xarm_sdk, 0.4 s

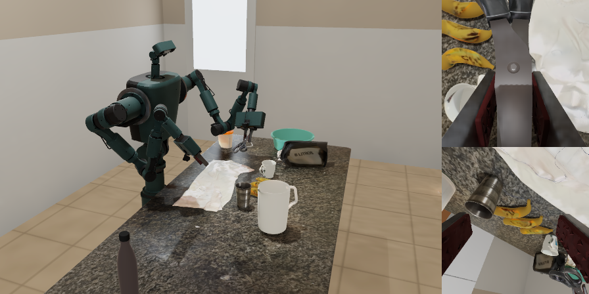R 328 -196 189, 58 25 -78, -65 71 -25, 62. L 423 164 187, 3 -52 -85, -97 21 -16, 19. Camera 948 -1679 847, -32 88 -34, 94 34 0
right.set_servo_cartesian([328.3, -196.2, 189.0, -161.9, 35.2, -126.9])
right.set_gripper_position(609)
left.set_servo_cartesian([423.4, 163.8, 187.2, -169.3, -29.9, -107.5])
left.set_gripper_position(187)

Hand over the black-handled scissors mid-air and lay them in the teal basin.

right.set_servo_cartesian([323.3, -250.5, 189.4, -161.8, 35.1, -133.1])
right.set_gripper_position(618)
left.set_servo_cartesian([440.5, 288.3, 204.6, -174.1, -31.1, -78.4])
left.set_gripper_position(0)
